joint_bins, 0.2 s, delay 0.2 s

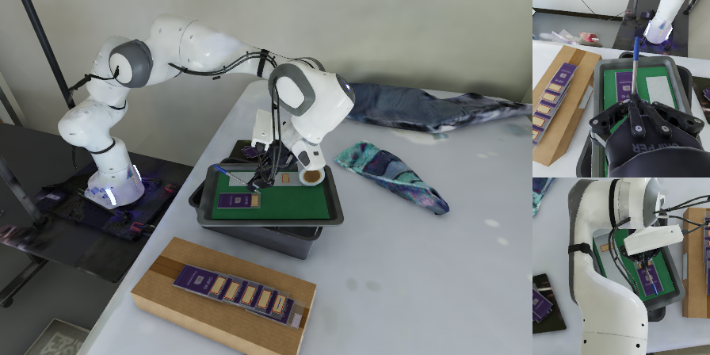R joints 6 38 -15 -64 -6 68 -25, 571 -95 174, -57 -16 -80, -26 97 -1, 7. Camera 805 -671 714, -25 73 -64, 95 32 0

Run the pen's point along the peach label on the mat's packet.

127 121 130 119 134 153 129 1
